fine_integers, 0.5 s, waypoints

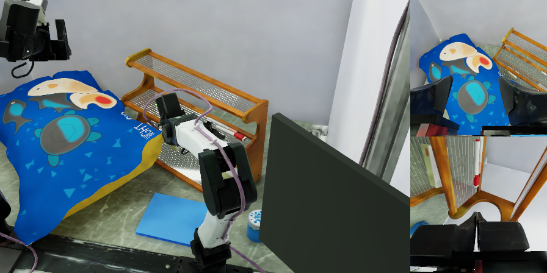R 310 -257 230, 80 -31 -51, 49 -15 86, 0. L 296 199 456, 95 10 -30, 13 -99 5, 88. Camera -710 -437 1030, 77 17 -61, 21 -98 0
30960,-25682,22951,17839,12649,6784,0,29557,19912,45636,-25040,-2071,-18331,8753

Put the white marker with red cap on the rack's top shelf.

33378,-24667,23437,17822,12935,7168,0,29557,19936,45656,-25032,-2082,-18337,8760
